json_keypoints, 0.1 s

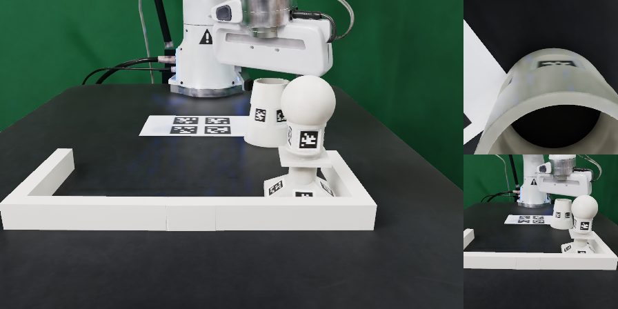R 356 97 90, -16 12 -98, 64 77 -1, 79. Camera 1078 -28 240, -93 8 -35, 8 100 2
{"arm": {"points": [374.7, 81.6, 207.5, 323.8, 58.7, 90.3, 387.4, 134.6, 89.6]}}

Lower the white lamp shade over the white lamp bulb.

{"arm": {"points": [374.9, 81.4, 205.7, 324.3, 58.4, 88.3, 388.3, 134.8, 88.1]}}
